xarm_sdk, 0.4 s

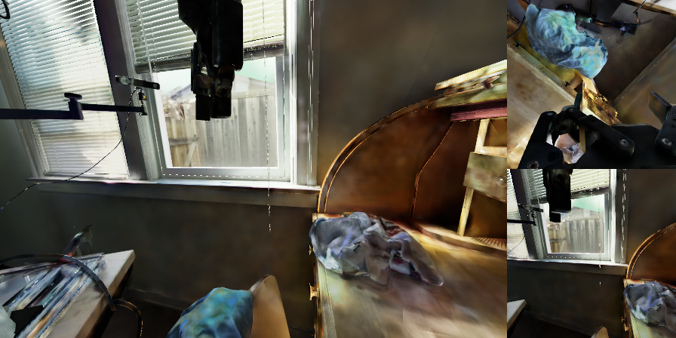R 408 -22 336, -10 3 -99, -25 97 5, 88. Camera 409 -276 316, 21 96 -20, 97 -22 -6
arm.set_servo_cartesian([408.3, -22.0, 336.2, 177.0, -5.2, -165.5])
arm.set_gripper_position(850)

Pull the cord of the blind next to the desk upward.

arm.set_servo_cartesian([435.1, 97.4, 353.3, 176.2, 4.2, -161.5])
